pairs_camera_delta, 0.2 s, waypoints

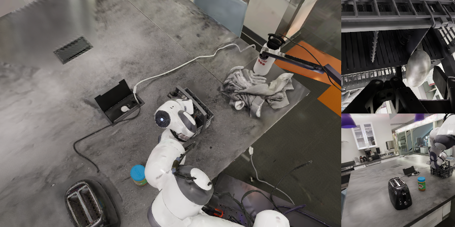R 68 -76 1264, 29 -28 92, -76 -64 4, 49. Camera 1219, -1 -46 -89

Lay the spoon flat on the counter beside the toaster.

position x=-1 y=+0 z=+3 rotation rx=-0.8 ry=+0.0 rz=-0.9 grip=-1
